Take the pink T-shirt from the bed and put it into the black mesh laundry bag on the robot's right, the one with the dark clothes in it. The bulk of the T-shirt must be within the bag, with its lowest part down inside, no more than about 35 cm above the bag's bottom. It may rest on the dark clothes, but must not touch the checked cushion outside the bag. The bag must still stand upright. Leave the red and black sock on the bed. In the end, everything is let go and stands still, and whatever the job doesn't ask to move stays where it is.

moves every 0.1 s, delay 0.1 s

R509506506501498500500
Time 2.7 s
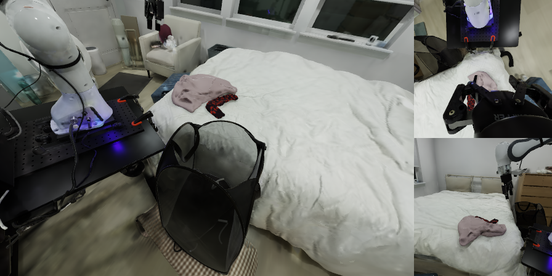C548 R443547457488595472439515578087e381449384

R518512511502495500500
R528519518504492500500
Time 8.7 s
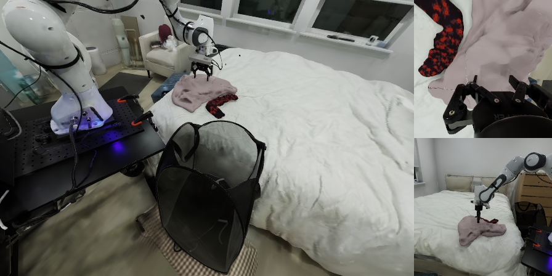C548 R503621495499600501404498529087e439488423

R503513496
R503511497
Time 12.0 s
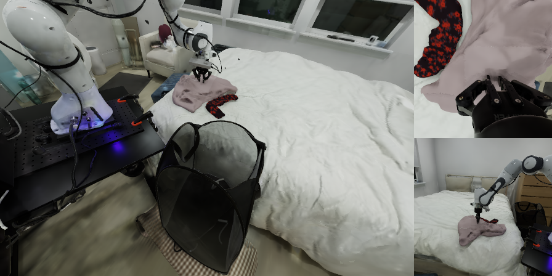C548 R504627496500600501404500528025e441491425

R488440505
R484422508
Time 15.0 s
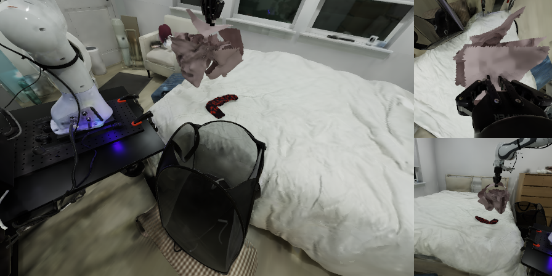C548 R509536449505600500443503582025e402452391

R489486462503514501490
R490486459503515501490
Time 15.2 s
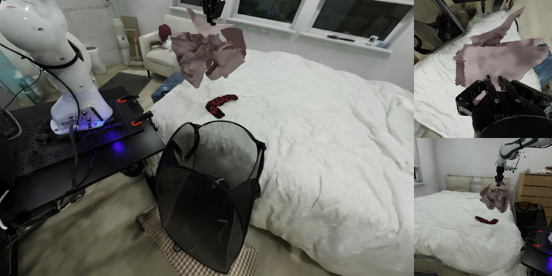C548 R510535444505600500448503585025e400451389

R489487466502513502490
R489488470502512502490
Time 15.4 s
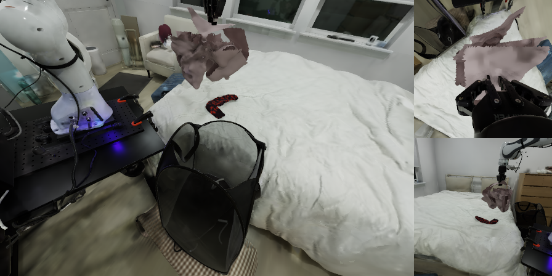C548 R511533438506600500453503588025e399451388

R489489475502510502490
R489491478502509501490
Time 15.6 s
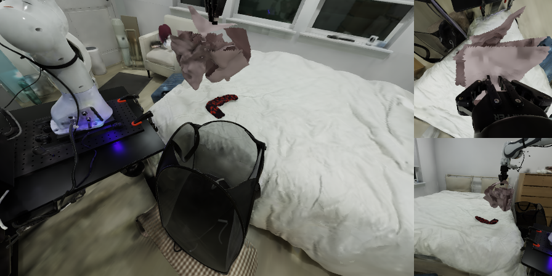C548 R511532434506600500458503591025e398450387

R489492480502508501490
R489492482502508501490
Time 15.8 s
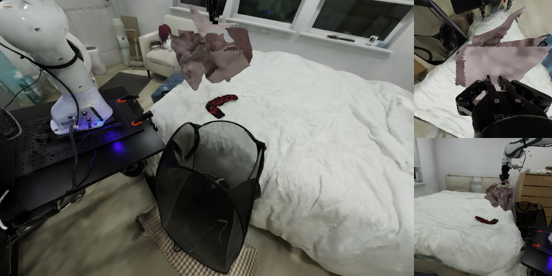C548 R511531431506600500461502592025e397450386

R488493485502507501490
R488493487502506501490
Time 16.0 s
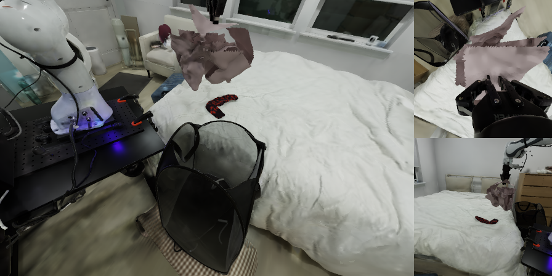C548 R512531428506600500464502593025e396450385

R488493488502505501490
R489493488502505501490
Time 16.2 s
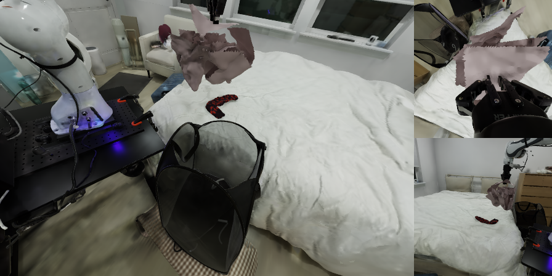C548 R512530427506600500466502594025e396450385

R489493488502505501490
R488494491502504502490
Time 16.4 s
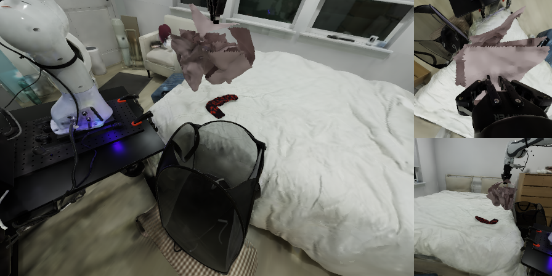C548 R512530425506600500467502594025e395450385

R488495494502504502490
R488495496502503502490
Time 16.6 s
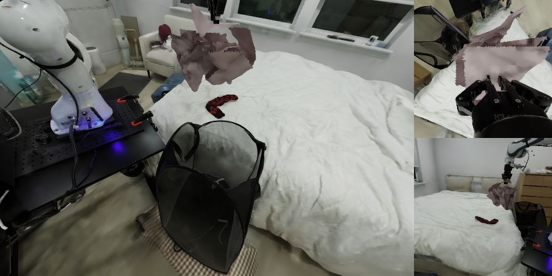C548 R512530424506600500468502595025e395450384

R488495498502502501490
R488495498502502501490
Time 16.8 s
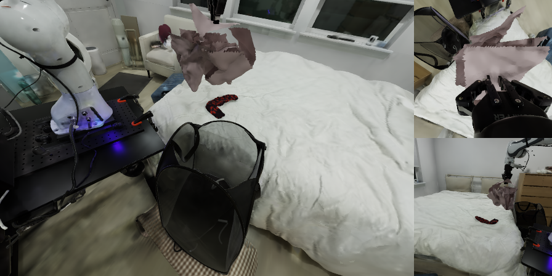C548 R512530424506600500469502595025e395450384

R488495498502502501490
R489496499
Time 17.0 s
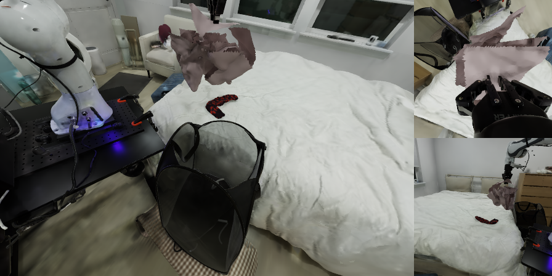C548 R511529424506600500469502595025e394450384

R492497499
R495499499
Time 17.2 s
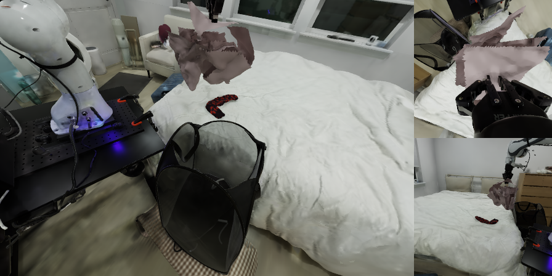C548 R510529423505600501470501595025e393450384

hold
hold
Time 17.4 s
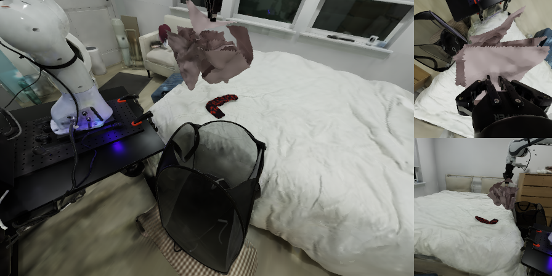C548 R509528423505600502470500595025e392450383

R502501501
R503501501
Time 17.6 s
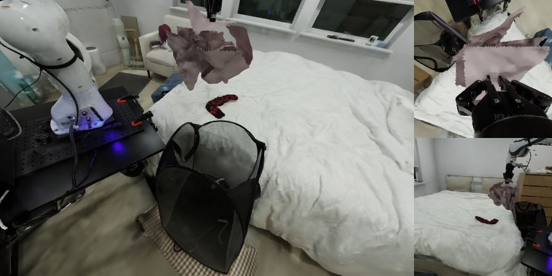C548 R508528423505600502470500595025e392450383

R503500502
R503500502
R503500502
R503500502
R503500501
R503500501
R503500501
R503500501
R503500501
R503499501
R502499501
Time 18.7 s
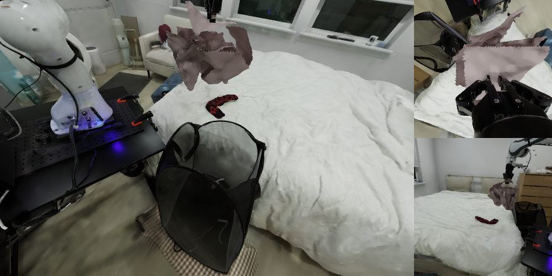C548 R508529423505600502470500595025e392450383

R502499501
hold
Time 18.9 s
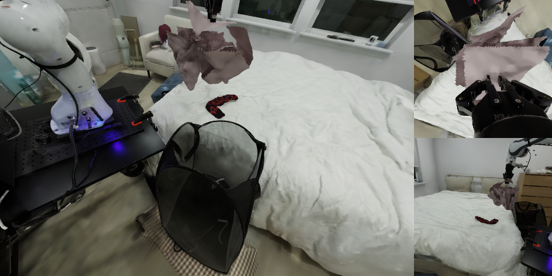C548 R509529423505600502470500595025e392450383

hold
hold
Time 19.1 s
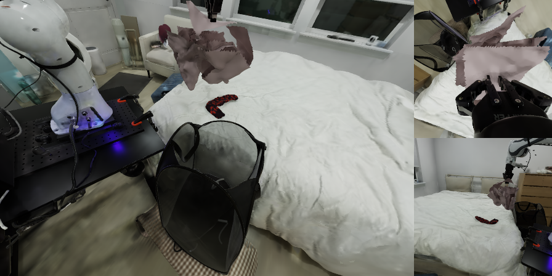C548 R509528423505600502470500596025e392450383

hold
R501499489500503499490
R502497478499506498490
R502496464499510497490
R502494453499512496490
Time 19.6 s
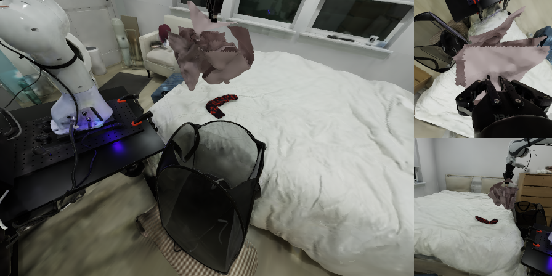C548 R510528421506600502474500596025e392450383

R500493447498513495490
R497494445498514494490
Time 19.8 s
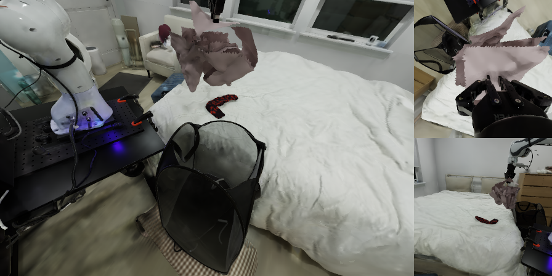C548 R512527415507600502480500598025e392450382

R494495445497514494490
R493496447497514494490
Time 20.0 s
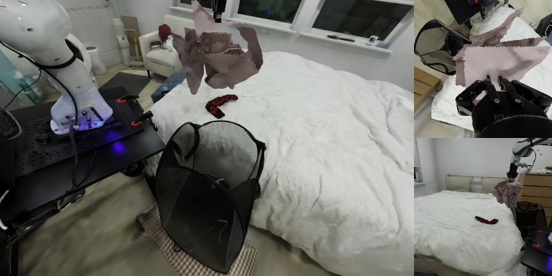C548 R513526407509600501487501599025e390449381

R492497447497514494490
R493497447498514494490
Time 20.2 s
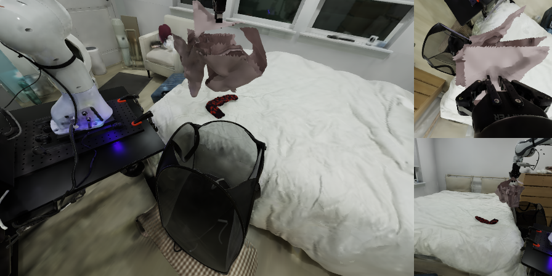C548 R513525400512599499495502600025e388449380

R493497448498513494490
R494497447498513494490
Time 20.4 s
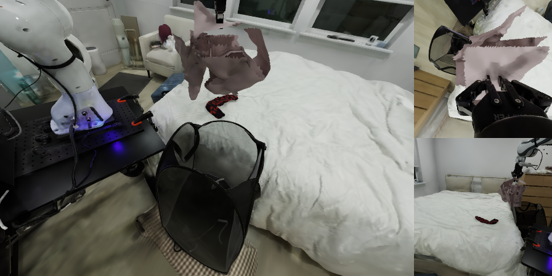C548 R514524393514599498502502600025e386449379

R494497447497513494490
R494497449497513495490
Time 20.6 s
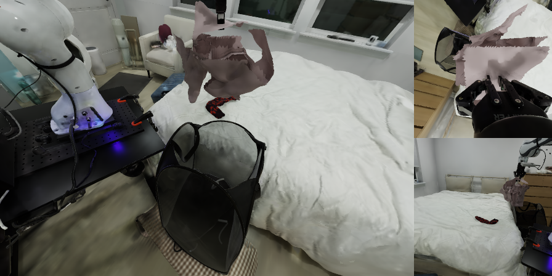C548 R514523385516599496509502600025e384449378

R494498449497513495490
R494498450498514495490
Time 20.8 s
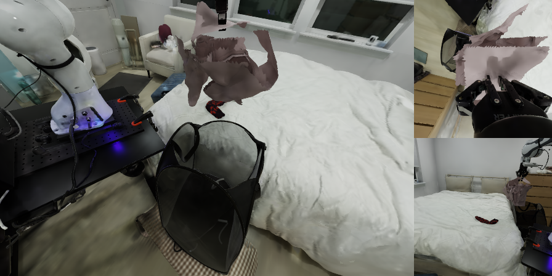C548 R515522377518598494517503599025e383449378

R494498450498513494490
R494498450498513494490
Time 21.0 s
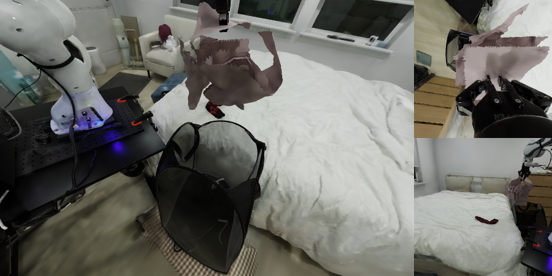C548 R515521370520598492524503597025e382449377

R494497449497513495490
R494498451497513495490
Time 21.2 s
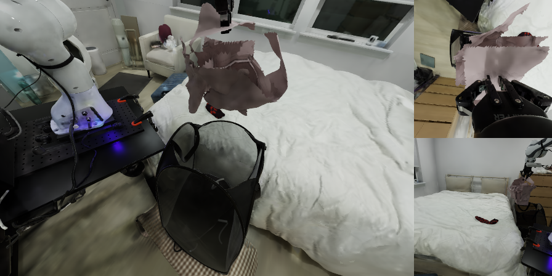C548 R516521363522597490531503595025e382449377

R495503451497514495490
R496508451498514495490
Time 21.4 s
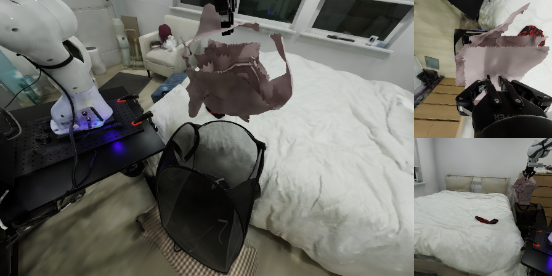C548 R516520355523597488538503592025e381449377

R496513453498513495490
R497525459498513495490
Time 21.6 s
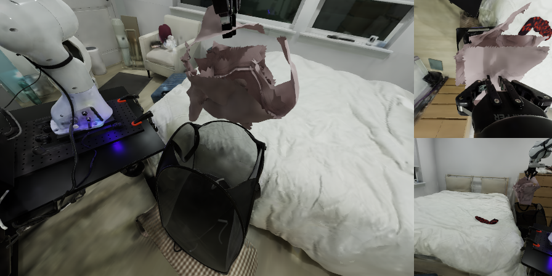C548 R516520348525596486545502589025e381449376

R497536466497513496490
R497543473497513496490
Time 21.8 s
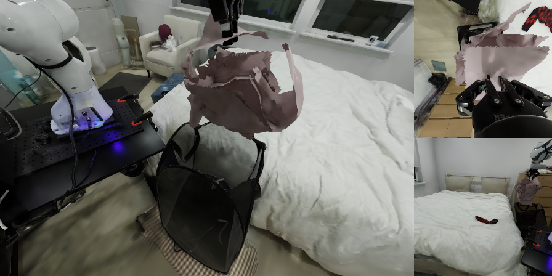C548 R516523342526595484551501586025e382449376

R497549482497511497490
R496551489498509497490
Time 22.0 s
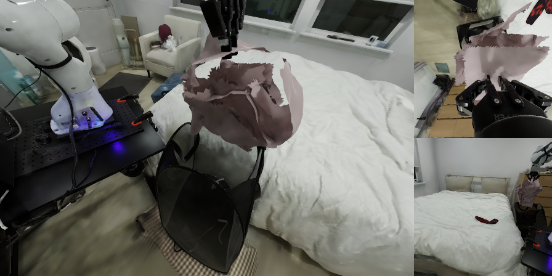C548 R516529338527594481557500582025e383449376

R495551494498507497490
R494551496498505498490
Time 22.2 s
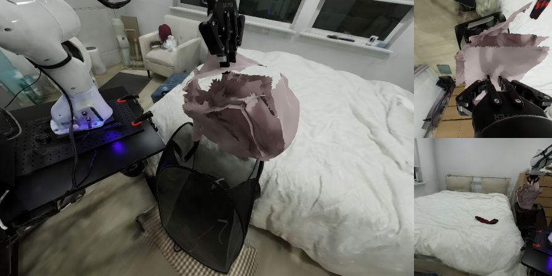C548 R517536336527594479561500579025e386449376

R493551497
R493541498
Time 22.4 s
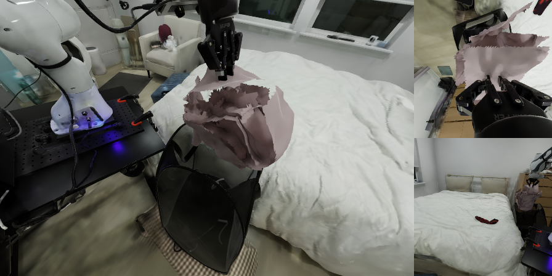C548 R517543336527594478564499577025e388449376

R492539499
R491538500
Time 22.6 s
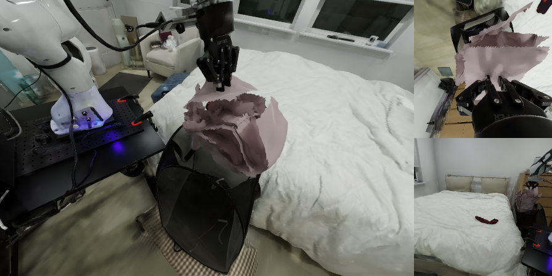C548 R517550336527594478565499576025e391450376

R487537502
R484536505
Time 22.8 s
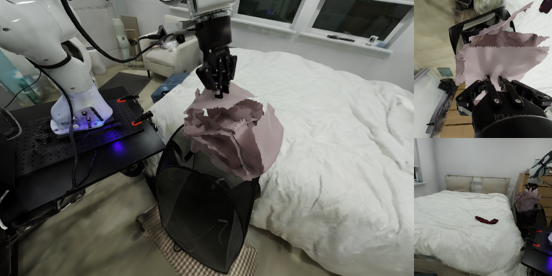C548 R517555336527594478565499576025e393450375

R480530507500498501490
R477527510502498503490
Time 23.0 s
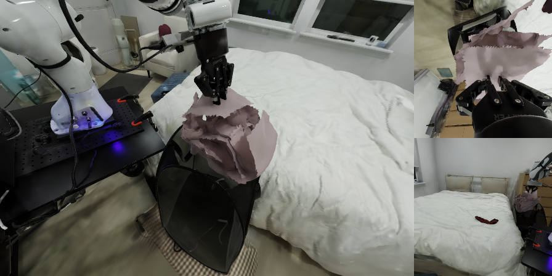C548 R515560337527594478565499576025e394450375

R477523511504498506490
R479521512506499508490
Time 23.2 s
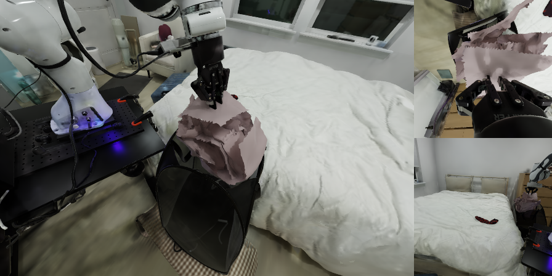C548 R513563338526594478565500576025e395450375

R485521510509498511490
R490522508511497515490
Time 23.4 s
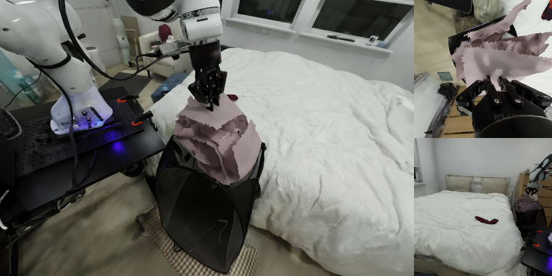C548 R511566339523596481566499576025e395450375

R499524501512497517490
R507525495512497517490
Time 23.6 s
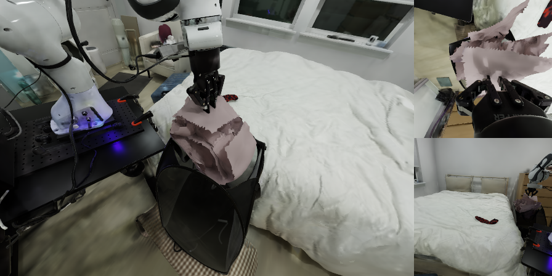C548 R509569341517598487566499575025e398451375

R511530489510497515490
R513534485508497513490
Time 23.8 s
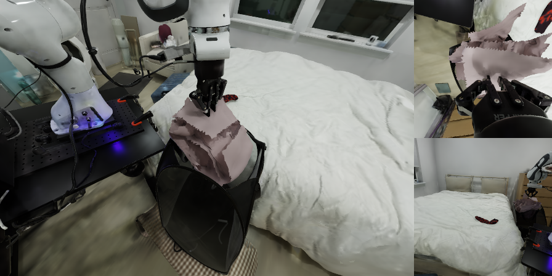C548 R510572340509599494566498575025e403452375

R512541482505497509490
R508548482503497507490
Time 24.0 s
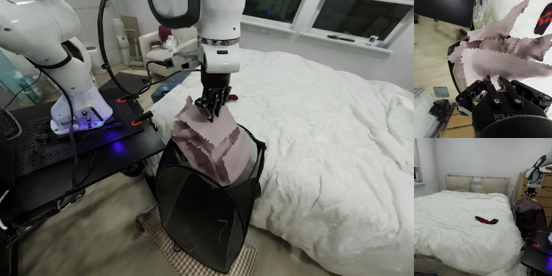C548 R513575338506600498565498576025e410454374

R503555482502497506490
R500562481500498506490
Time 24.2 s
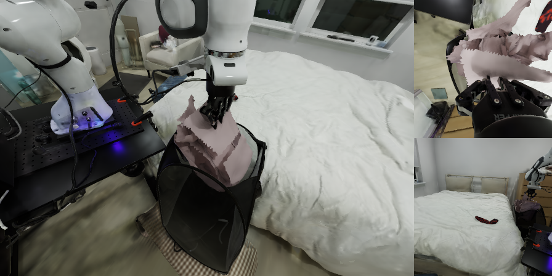C548 R516579335505600500565497576025e415456373

R498561485499498506490
R498565487499497506490
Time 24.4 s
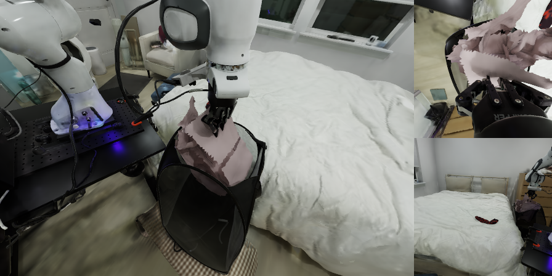C548 R517583331505600500566497575026e420458372

R498567490500497506490
R498569492501497505490
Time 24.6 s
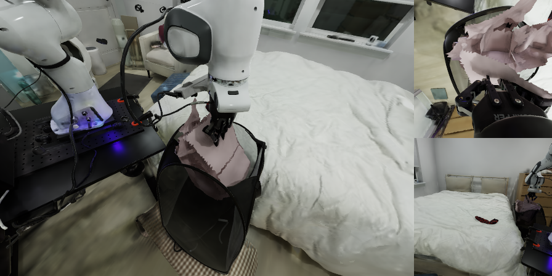C548 R518589327504600499565498576027e425461371

R499569493501498505490
R501567493502497505490
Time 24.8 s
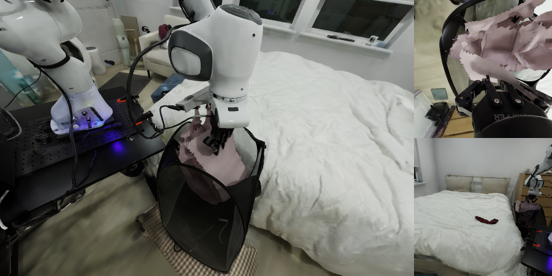C548 R519597323504600498566499575028e430465370

R500564493502497505490
R496552497502496505490
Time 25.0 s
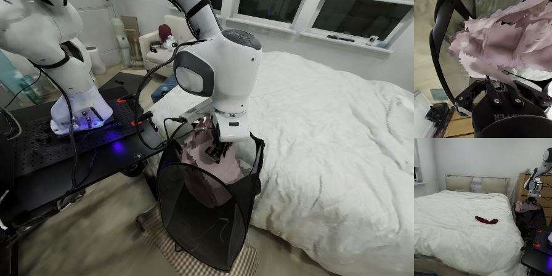C548 R521604320504600498566499575028e436469368

R495550497502496505490
R495546498502496504490
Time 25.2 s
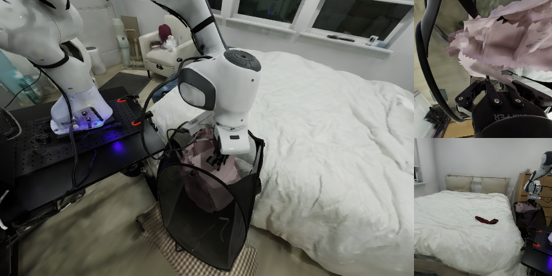C548 R522611317503600498566500575028e440474366

R496542499503496504490
R495539499503497503490
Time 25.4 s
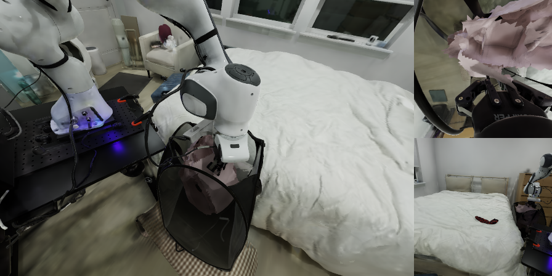C548 R522616316502600498566500575027e443477365

R496529499502497502490
R498521495501497501475
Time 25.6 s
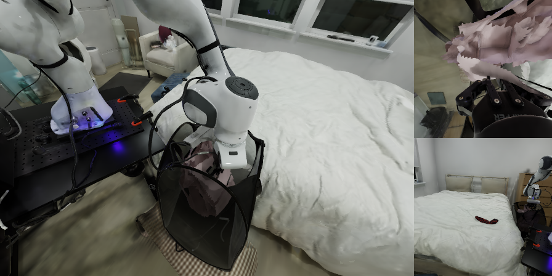C548 R522622316500600499566500575024e446481363

R501514495501497500476
R501511495501497500476
